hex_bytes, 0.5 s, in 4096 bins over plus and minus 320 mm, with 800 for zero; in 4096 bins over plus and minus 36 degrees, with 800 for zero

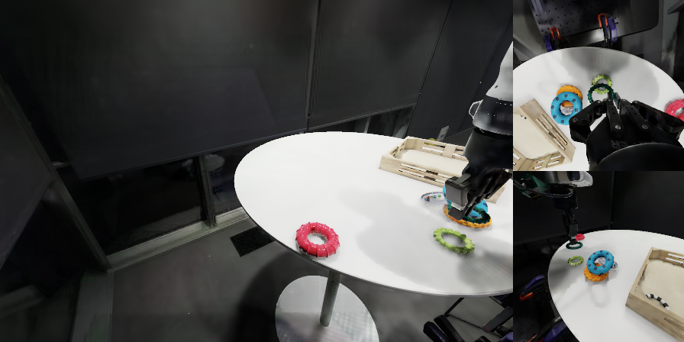R 394 283 320, 0 100 1, -96 0 -29, 12. Camera 372, -2 47 88, 100 4 0

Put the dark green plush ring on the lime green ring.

7F37EB8307F9800801FFF
